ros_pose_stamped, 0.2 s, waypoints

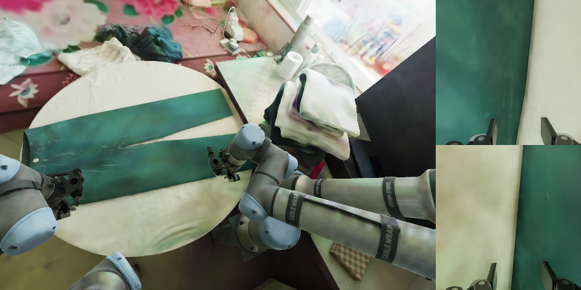R 259 -273 40, 0 0 -100, 100 -2 0, 50. L 327 280 40, 0 0 -100, -100 4 0, 50. Camera 87 -12 749, 37 -34 -86, -37 -91 20
right_pose: {position: {x: 0.2587, y: -0.2733, z: 0.0402}, orientation: {x: 0.714, y: 0.700, z: 0.001, w: 0.001}}
right_gripper: {position: 0.0502}
left_pose: {position: {x: 0.3268, y: 0.2796, z: 0.0402}, orientation: {x: -0.695, y: 0.719, z: 0.002, w: 0.000}}
left_gripper: {position: 0.0499}

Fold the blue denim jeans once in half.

right_pose: {position: {x: 0.2600, y: -0.2739, z: 0.0191}, orientation: {x: 0.715, y: 0.699, z: 0.000, w: 0.001}}
right_gripper: {position: 0.0459}
left_pose: {position: {x: 0.3276, y: 0.2793, z: 0.0195}, orientation: {x: -0.695, y: 0.719, z: 0.001, w: 0.000}}
left_gripper: {position: 0.0461}
